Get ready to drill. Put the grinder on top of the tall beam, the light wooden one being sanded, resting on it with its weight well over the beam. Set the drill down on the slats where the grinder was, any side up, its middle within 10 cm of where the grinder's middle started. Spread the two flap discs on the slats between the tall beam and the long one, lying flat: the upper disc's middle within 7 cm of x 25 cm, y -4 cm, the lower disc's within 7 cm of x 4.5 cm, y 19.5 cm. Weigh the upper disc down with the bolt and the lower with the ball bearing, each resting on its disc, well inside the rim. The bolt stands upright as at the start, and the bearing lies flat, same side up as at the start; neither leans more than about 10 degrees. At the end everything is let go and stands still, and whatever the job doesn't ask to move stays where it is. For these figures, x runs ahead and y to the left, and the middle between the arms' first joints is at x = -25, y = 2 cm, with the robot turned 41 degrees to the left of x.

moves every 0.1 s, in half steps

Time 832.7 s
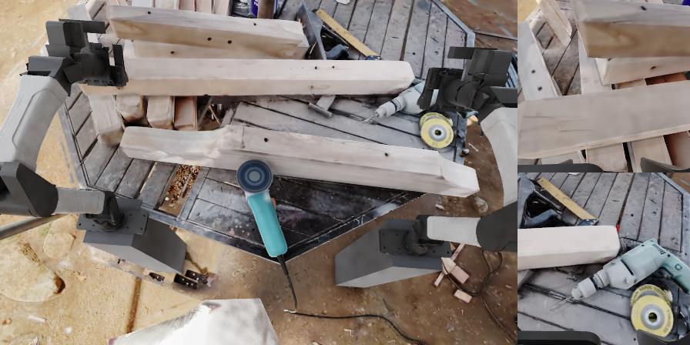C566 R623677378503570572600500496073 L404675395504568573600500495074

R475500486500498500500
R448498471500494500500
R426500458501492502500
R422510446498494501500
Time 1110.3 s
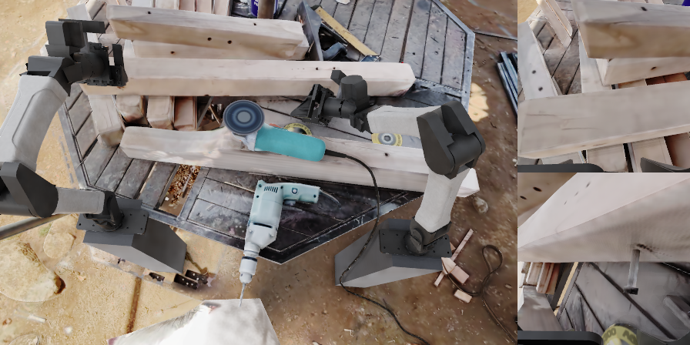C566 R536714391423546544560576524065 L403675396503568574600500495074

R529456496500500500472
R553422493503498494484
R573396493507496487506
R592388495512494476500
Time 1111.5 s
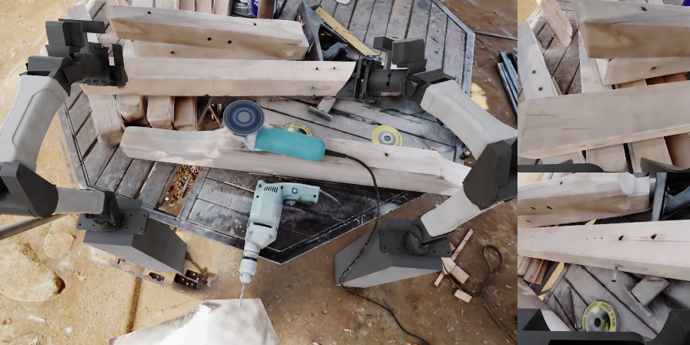C566 R566685389440562550579552532044 L403675396503568574600500495074

R585512480493510474500
R581520478491510475500
R582526475488510477500
R596530472487514475500
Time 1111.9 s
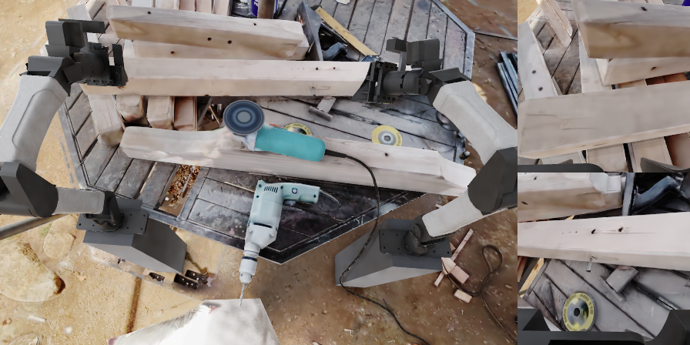C566 R578686387449569552586544526044 L403675396503568574600500495074

R582528475489512479500
R580532472486510478500
R583540465482508478500
R598546462478510475500
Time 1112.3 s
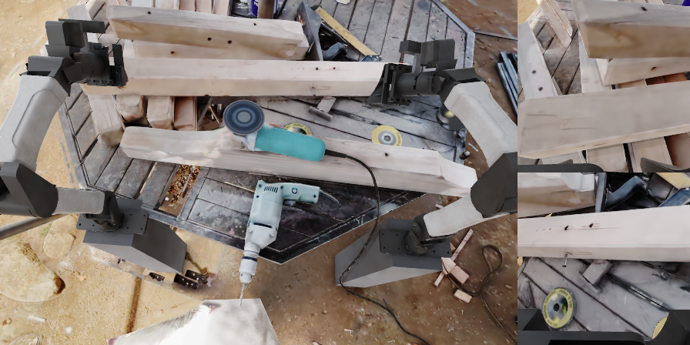C566 R590687386459574553591536519044 L403675396503568574600500495074

R579540465481508481500
R578538464481506481500
R579536461479506482500
R593538458478508480500
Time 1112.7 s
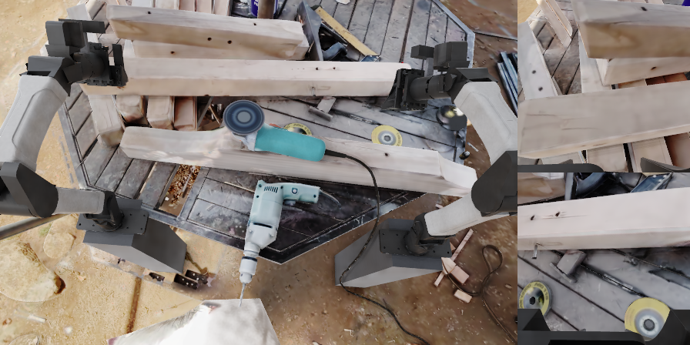C566 R600690383467580550594531514044 L403675396503568574600500495074

R576532465482506482500
R574532464480504483500
R576532465477504483500
R591536463475506482500
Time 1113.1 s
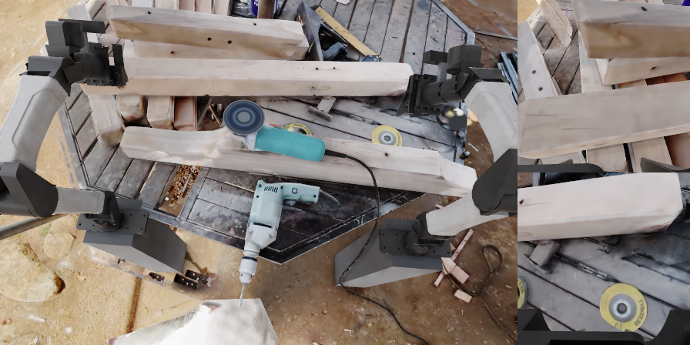C566 R611693379475585546597524508044 L403675396503568574600500495074

R575532470478504484500
R575532474476502485500
R576536473475502486500
R590538473474504484500
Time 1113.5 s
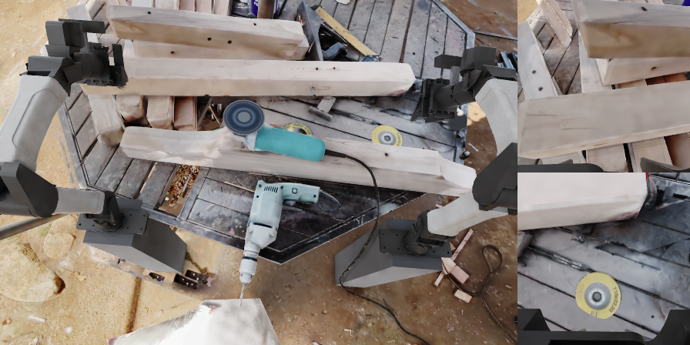C566 R624696376484590540599516502044 L403675396503568574600500495074

R573534475476504488500
R572532474476502488500
R574532473474500489500
R591534471471502488500
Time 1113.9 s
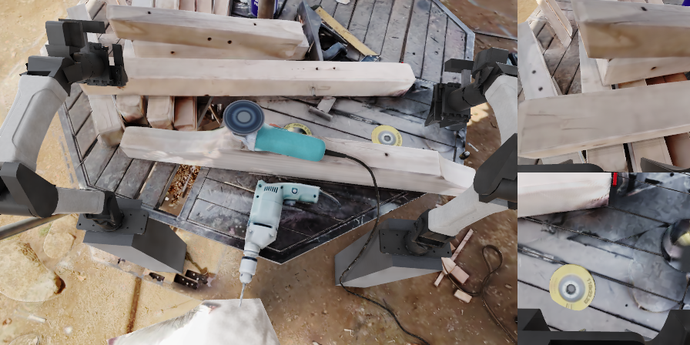C566 R634698374490594534599511499044 L403675396503568574600500495074

R574532473475502491500
R573534471474500493500
R572532469472498494500
R585534469470500495500
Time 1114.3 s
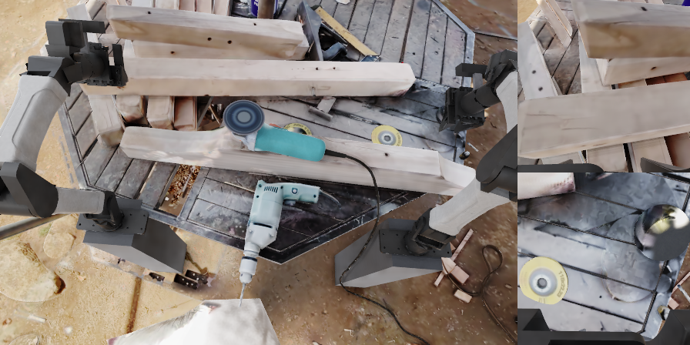C566 R647701371496597524600506495044 L403675396503568574600500495074

R569532473473500496500
R567532469472500499500
R563530469472498499500
R568528471473498501500
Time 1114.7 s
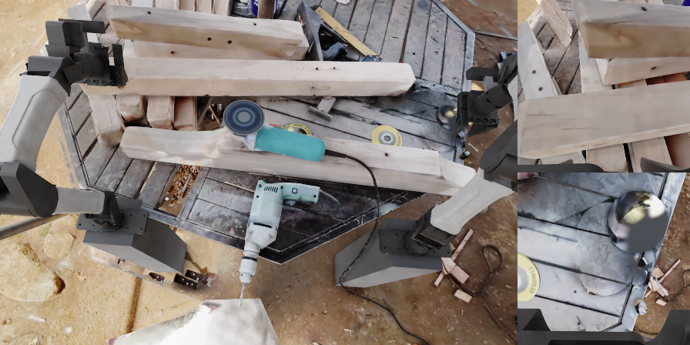C566 R658703368499599515600502493044 L403675396503568574600500495074

R563530469475500500500
R546526471478498500500
R534524475480498501500
R529522478481498503500
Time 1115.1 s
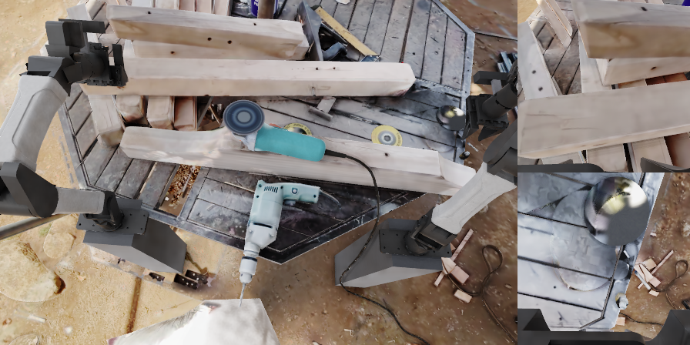C566 R665705366501600509600500493044 L403675396503568574600500495074

R528522481483498502500
R528524481483500502500
R524524481484500504500
R525524483486500503500
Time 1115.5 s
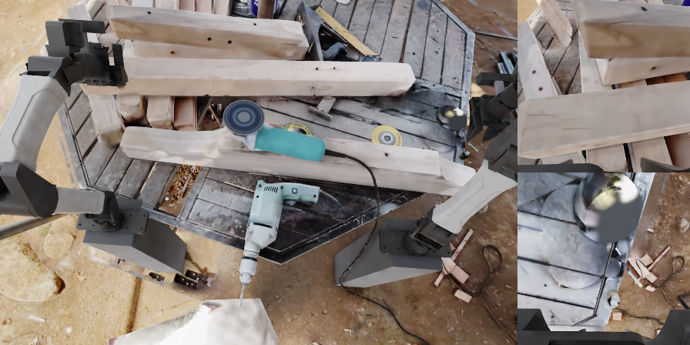C566 R668705365501600506600499493044 L403675396503568574600500495074

R525524483486500503500
R522522482486500503500
R516522487487500505500
R510520488489500506500
